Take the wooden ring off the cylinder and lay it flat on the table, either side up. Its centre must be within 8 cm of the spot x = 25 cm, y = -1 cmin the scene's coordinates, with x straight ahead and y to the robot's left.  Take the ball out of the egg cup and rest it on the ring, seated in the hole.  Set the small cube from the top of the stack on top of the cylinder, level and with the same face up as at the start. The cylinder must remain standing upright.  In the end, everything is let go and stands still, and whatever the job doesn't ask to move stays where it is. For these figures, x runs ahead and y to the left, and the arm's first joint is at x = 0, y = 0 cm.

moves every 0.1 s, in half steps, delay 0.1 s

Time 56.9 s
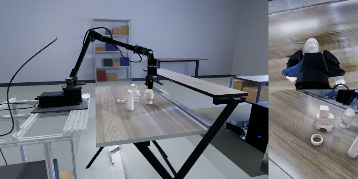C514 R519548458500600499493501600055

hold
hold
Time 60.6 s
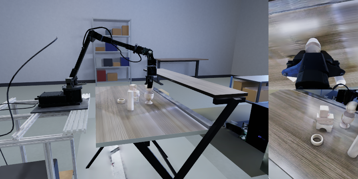C514 R519547459501600499492501600040

R451490490500490500490
R443490487500486500490
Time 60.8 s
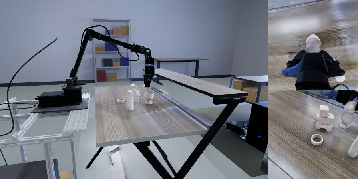C514 R513547458498600499489501599040

R440490487499486499490
R438490488499484499490
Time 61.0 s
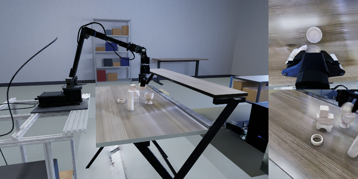C514 R507545458498600499483501599040

R437494490499480499490
R437498490500478497490
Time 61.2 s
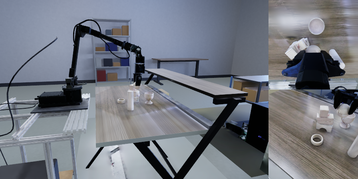C514 R500544458498600499475500597040

R437506493500480497490
R437512495499482499490
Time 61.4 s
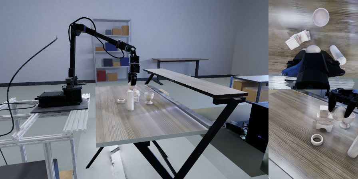C514 R494545457498600499468500595040

R442526501500482500490
R449536509500482500490
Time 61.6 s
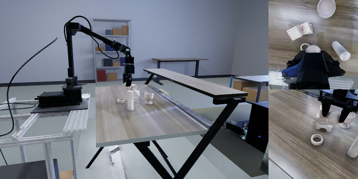C514 R488547457499600499462500592040

R462544515500484500490
R476544519500486500490
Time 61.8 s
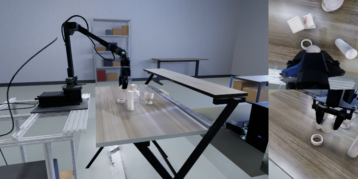C514 R484551458499600499458500591040

R484538518500488500490
R489534515499490501490
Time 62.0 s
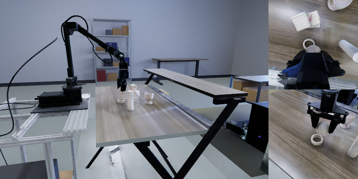C514 R483553459500600499455501589040

R492532512499492501490
R497530511500494503490
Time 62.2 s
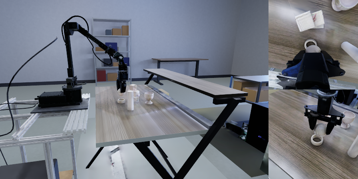C514 R482556461501600499453501588040

R495526507
R496520504
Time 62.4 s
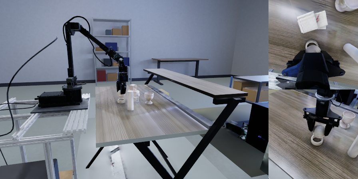C514 R482558461500600499452501588040

R497520503
R496522501
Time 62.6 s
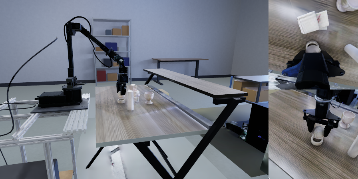C514 R482559462500600499451501587040

R494524500
R496518501
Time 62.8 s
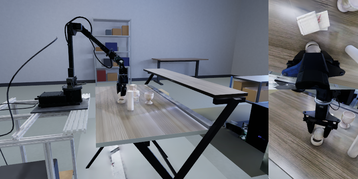C514 R482560462500600499451501587040

R496514501
R497508500
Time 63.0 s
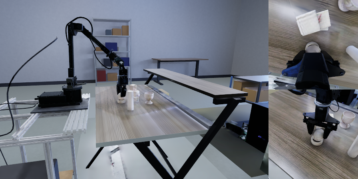C514 R482561462500600499451501587040

R496508501
R496508501
